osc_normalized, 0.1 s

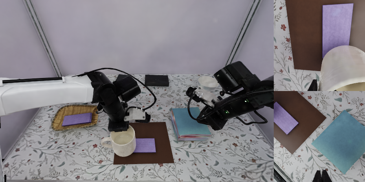R 246 -226 175, 33 35 -87, 73 -69 0, 0. L 256 48 105, 15 -18 -97, -99 -4 -14, 10. Camera -81 -20 578, 77 4 -64, 4 -100 -1

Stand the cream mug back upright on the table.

[0.000, 0.000, 0.000, 0.000, 0.000, 0.000, 1.00, -0.029, 0.086, -0.006, 0.013, 0.009, -0.001, 1.00]
